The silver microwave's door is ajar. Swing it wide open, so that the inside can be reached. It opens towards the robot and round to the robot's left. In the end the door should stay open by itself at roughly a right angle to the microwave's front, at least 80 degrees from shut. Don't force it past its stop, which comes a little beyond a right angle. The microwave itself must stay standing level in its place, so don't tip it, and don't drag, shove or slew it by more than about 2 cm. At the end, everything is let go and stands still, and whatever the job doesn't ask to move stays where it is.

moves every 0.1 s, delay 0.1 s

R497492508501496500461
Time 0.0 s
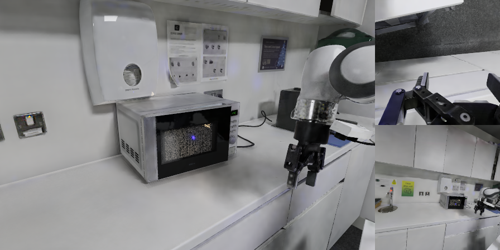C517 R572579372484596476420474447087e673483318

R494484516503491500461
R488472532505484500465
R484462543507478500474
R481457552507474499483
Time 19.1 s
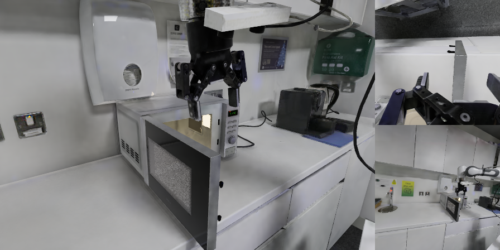C517 R516527356513599509418516445087e623478342

done
